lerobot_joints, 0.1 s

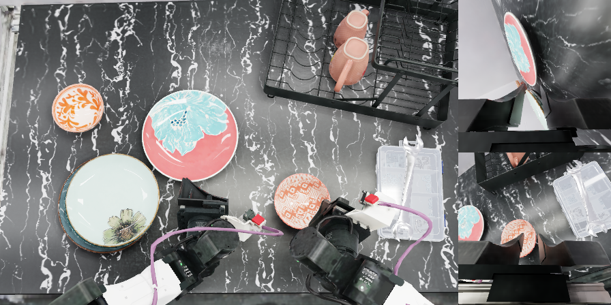R joints 53 67 36 -29 53 71, 244 -171 112, 82 -25 -52, -42 -88 -24, 35. L joints -55 95 31 21 -43 58, 293 121 50, 85 -5 -52, -52 3 -86, 36. Camera 123 39 1025, 25 0 -97, -1 -100 0
{"right_j1.pos": 52.9, "right_j2.pos": 67.1, "right_j3.pos": 36.4, "right_j4.pos": -29.4, "right_j5.pos": 53.1, "right_j6.pos": 70.7, "right_grip.pos": 39, "left_j1.pos": -54.9, "left_j2.pos": 95.0, "left_j3.pos": 30.7, "left_j4.pos": 20.9, "left_j5.pos": -42.6, "left_j6.pos": 58.4, "left_grip.pos": 40}

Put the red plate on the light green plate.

{"right_j1.pos": 52.9, "right_j2.pos": 67.1, "right_j3.pos": 36.4, "right_j4.pos": -29.4, "right_j5.pos": 53.1, "right_j6.pos": 70.7, "right_grip.pos": 38, "left_j1.pos": -54.8, "left_j2.pos": 95.3, "left_j3.pos": 30.7, "left_j4.pos": 21.3, "left_j5.pos": -42.5, "left_j6.pos": 58.5, "left_grip.pos": 41}
